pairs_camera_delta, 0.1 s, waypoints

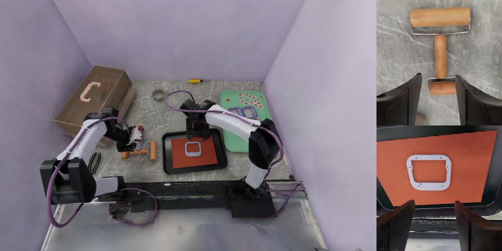R 43 67 834, -4 34 94, 100 -1 5, 59. L -271 96 806, 51 41 76, 9 85 -51, 46. Camera 862, 2 -50 -86

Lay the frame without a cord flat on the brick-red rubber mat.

R: position x=+7 y=+0 z=-8 rotation rx=-0.9 ry=-0.3 rz=-0.7 grip=+1 | L: position x=+1 y=+0 z=+0 rotation rx=+0.0 ry=+0.3 rz=-0.2 grip=+1
